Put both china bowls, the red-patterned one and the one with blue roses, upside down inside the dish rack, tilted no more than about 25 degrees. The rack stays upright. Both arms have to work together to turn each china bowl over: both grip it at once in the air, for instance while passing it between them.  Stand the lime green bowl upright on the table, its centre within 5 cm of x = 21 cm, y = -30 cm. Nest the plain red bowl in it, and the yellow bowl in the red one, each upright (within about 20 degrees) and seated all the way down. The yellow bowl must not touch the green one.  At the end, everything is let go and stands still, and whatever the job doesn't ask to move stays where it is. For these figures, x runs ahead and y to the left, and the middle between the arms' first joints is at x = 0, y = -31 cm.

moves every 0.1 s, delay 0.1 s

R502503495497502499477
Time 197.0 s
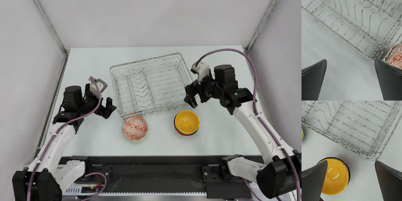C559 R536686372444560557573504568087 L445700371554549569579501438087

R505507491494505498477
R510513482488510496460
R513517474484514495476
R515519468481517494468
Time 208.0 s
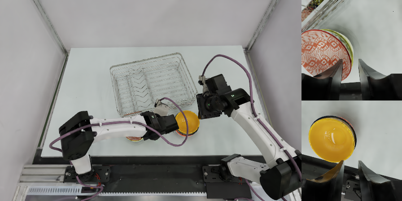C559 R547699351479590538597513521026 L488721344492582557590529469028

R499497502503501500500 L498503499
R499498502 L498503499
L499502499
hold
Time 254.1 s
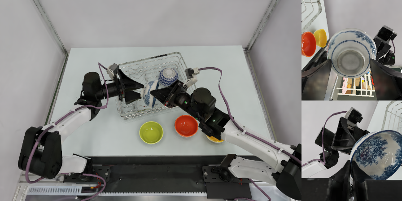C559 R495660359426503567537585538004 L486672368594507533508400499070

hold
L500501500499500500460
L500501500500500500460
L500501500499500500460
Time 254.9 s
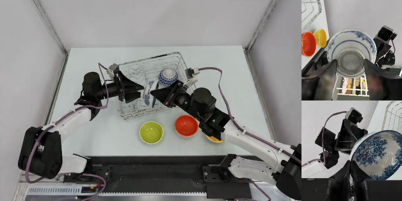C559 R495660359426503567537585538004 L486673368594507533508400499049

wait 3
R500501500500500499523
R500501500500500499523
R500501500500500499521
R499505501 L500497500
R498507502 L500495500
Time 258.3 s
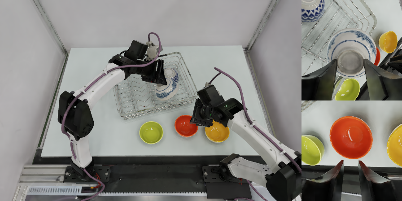C559 R540707347482590540594528481026 L508689389569567528569453445049

R517509492494501490500 L503521515511507526490
R513505493496500493500 L499517511508505521490
R511504493497500495500 L496516508507504519490
R509503493497500495500 L495512507506503517490
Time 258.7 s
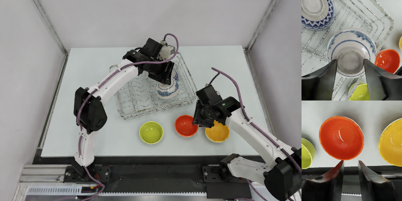C559 R543709347487592537595522479026 L512694394556577532572475435049

R509503493497500496500 L497510508506503515490
R508503494497500496500 L498509507505503513490
R505502496498500497500 L497509505503502512490
R503501498 L497509505503502511490
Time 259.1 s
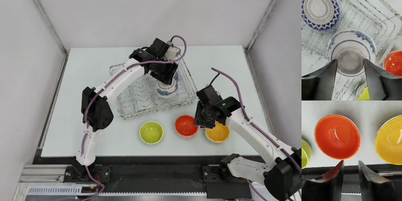C559 R545709345490593535596518479026 L513696396548580535572487432049

L498508505503502511490
L498509504503502511490
L497507502502502509490
L495506500501501507490
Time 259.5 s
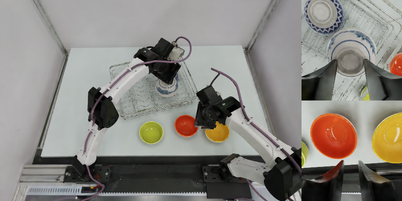C559 R546710345492594534596516478026 L514697399543582537571495430049

L493505499500500505490
R499499501 L493503500500500504490
R499499501 L494502500500500503490
R499499501 L495502500500500503490
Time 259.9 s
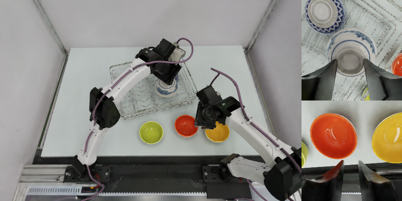C559 R546710345492594534596516478026 L514698398541583538571497429049

R499499501 L495502500
L497501500
hold
hold
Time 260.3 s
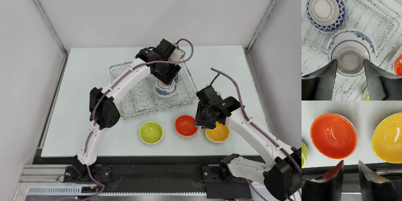C559 R546710345492594534596516478026 L513698398539584538571499429049

hold
hold
hold
hold
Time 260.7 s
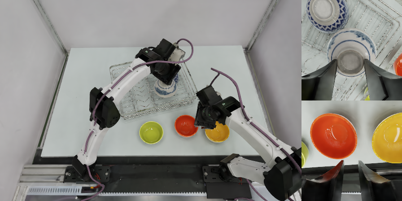C559 R546710345492594534596516478026 L513698398539584538571499429049

hold
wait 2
R502508506 L502509497
R506516511 L503519493
R507525512 L503528493
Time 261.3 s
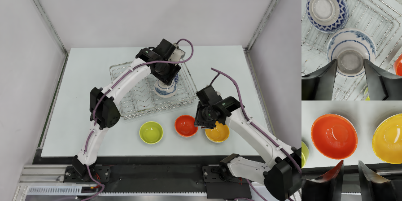C559 R546710346491593535596517479026 L513700398538585537571499429049

R506533507 L503524492
R503536501496498500500 L506506497505500495490
R502531499496498500500 L508492502507499493490
R501526500497499501500 L507486503507499493490
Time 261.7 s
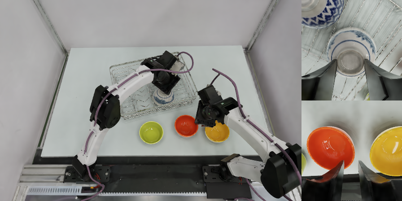C559 R548715350492593537596517478026 L512715395534588532570499429049

R501521498 L506485501506499494490
R501520495497499501500 L504489500505499495490
R501520493496499500500 L502490500504499495490
R501521492496499500500 L501493500504499496490
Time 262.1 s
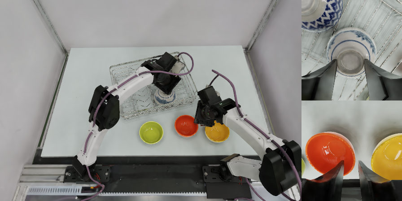C559 R547718352491592538596518479026 L513715396536587534570499428049

R501522491495500500500 L501496500503499496490
R501522491495500500500 L501499500503499496490
R501520490495500500500 L501499501503499497490
R501517490496500500500 L501499500502499497490
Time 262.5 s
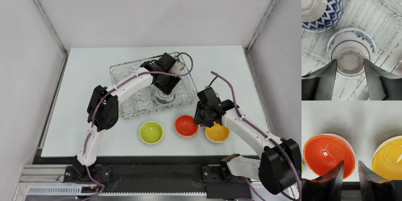C559 R547721352491592538596518479026 L513715396537586536570500428049

R501515490496500500500 L501499501502499498490
R501514490495500500500 L501499500502499498490
R502513489495500500500 L501499501502499498490
R502513489495500500500 L501499500502499497490
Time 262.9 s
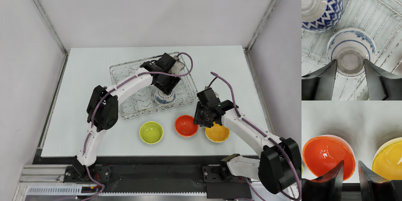C559 R547721352491592538596518479026 L513715396537586536570500428049

R501512490495500500500
R500508493497500500500
R500503497
hold
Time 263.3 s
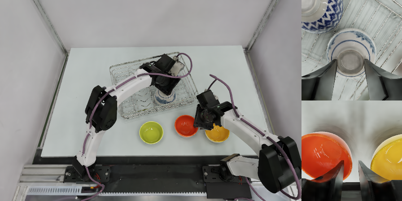C559 R548725350491593535596517479026 L513715396539584538570500429049

hold
hold
hold
R500499500500500500474 L500500499499500500517
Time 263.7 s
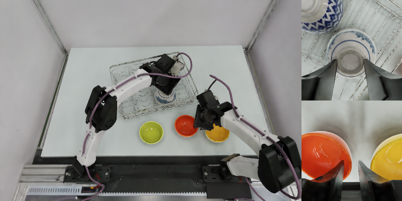C559 R548725350491594534596517479026 L514715396539584538570500429049

R500499500500500500474 L500500499499500500517
R500499500500500500484 L500500499499500500517
L499500498
L498501497
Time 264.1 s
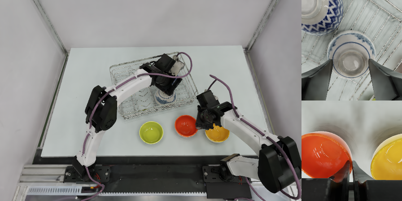C559 R547725350491594534596517479005 L514715396540583539571499429065

L498501497
L498501497
R500492500 L496491495
R500485500 L494482493
R495470499500501500496 L483469489
R490456498501503500496 L474456487
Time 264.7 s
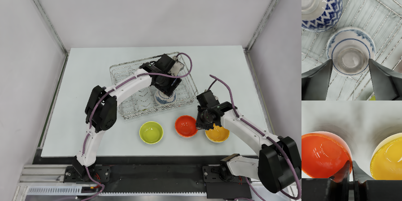C559 R548724349492594533596516478005 L513715395538585537571499429065

R478452496502505501496 L463457485
R471457491502508501496 L453469485
R471468486500510499496 L449488485
R470474485499513498496 L450500486498501503500
